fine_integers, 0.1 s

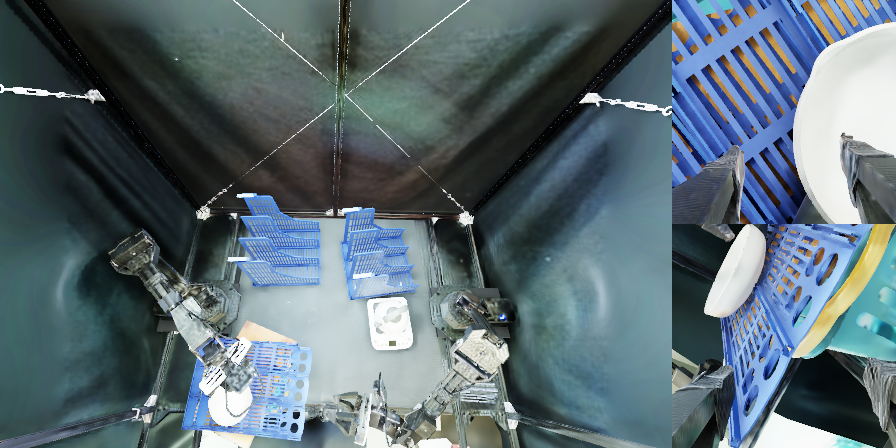R -296 5 185, 30 95 -7, 49 -21 -85, 53. L -232 260 214, -43 -31 -85, -79 58 19, 40. Camera -185 17 1139, 44 -1 -90, 2 -100 2
-29575,531,18452,-16635,-2142,-6526,5298,-23178,25953,21389,12332,-22724,962,4034

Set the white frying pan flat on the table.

-29560,523,18453,-16634,-2138,-6527,5188,-23706,25884,20620,12348,-22734,896,4016
